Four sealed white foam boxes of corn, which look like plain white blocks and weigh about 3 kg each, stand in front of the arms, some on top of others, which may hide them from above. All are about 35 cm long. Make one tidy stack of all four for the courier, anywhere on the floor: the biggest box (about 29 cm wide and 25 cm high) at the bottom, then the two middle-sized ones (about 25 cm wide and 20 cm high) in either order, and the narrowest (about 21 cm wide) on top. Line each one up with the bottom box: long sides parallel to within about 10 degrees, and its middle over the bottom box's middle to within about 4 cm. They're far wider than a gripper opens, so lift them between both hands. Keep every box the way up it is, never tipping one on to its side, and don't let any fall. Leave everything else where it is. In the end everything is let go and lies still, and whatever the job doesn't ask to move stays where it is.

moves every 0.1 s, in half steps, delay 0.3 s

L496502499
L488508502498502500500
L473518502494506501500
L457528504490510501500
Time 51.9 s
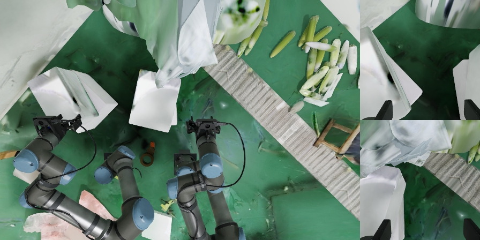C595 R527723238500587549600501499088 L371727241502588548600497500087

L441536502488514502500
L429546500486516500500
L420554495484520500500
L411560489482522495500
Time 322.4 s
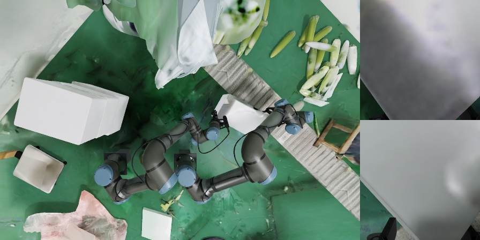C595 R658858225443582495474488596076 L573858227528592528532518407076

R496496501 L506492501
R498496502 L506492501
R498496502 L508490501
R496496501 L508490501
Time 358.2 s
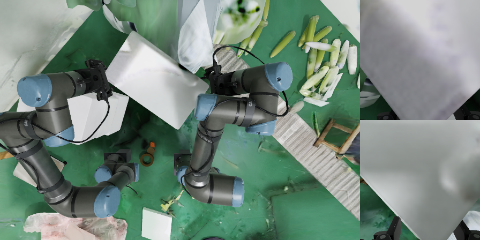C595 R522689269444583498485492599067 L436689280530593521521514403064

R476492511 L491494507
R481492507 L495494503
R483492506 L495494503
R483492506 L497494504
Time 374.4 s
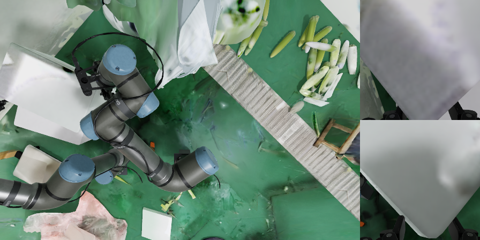C595 R423687271445582486469495595057 L333686265527594523538512408054

R485492494 L507494497
R487492494 L507494497
R485490494 L508492497
R487490494 L508492497
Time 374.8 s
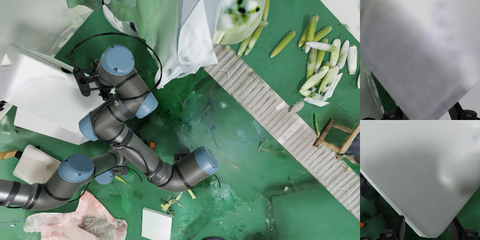C595 R422687270445582486468495595057 L332687265527594523538512408054

R487490494 L510494497
R487492494500498502490 L510492497
R487490494 L508492497
R487492494 L508492497502500498490
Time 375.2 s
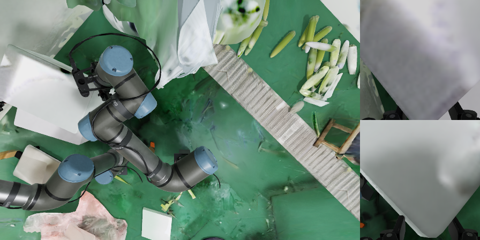C595 R421687270445582486468495595057 L331686264527594523538512408054

R484494496 L507494497
R484494496 L508494499
R486492496 L508492499
R487492494502498502490 L510492499
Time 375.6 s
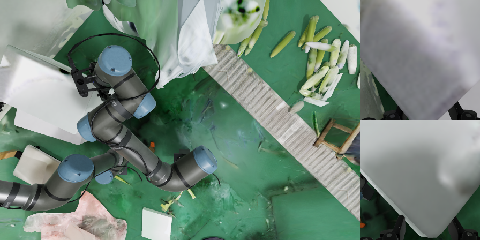C595 R421687270445582486468495595057 L331686263527593523539512409054

R487492494 L510494499
R488494496 L510494499
R488492496 L512494500
R490492497 L512494500
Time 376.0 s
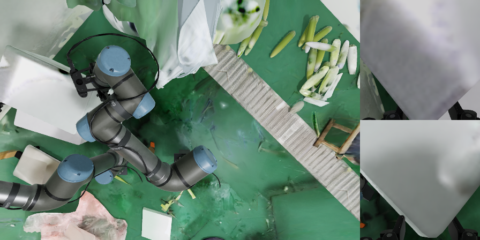C595 R420687269446583486468495595057 L330686263526593524539512409054

R490492497 L512494500
R490492497 L512494500
R490492497 L512494500
R490492497 L512494500
R490492497 L512492502
R490492497 L512492502
R490492497 L512492502
R490494497 L512496500
R490494497 L512496500
R489492494 L510496499500500498490
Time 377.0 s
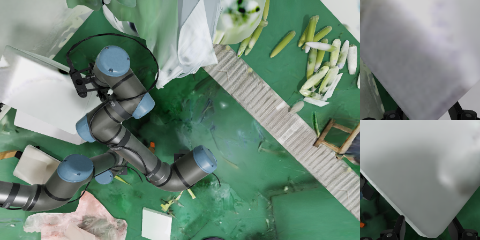C595 R420686269446583486468495595057 L330686263526593524539512409054

R487492494 L508492497
R483490494499496504490 L503492494
R479490491 L499494492500498498490
R475490490 L495494489
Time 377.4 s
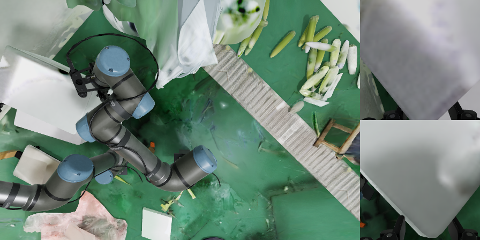C595 R420687269446583486468495595057 L330686263526593524539512409054

R473492488 L494494487
R471490488501496504490 L490494484500498500490
R469490488 L488494482
R468490485500494502490 L485494480500496500490
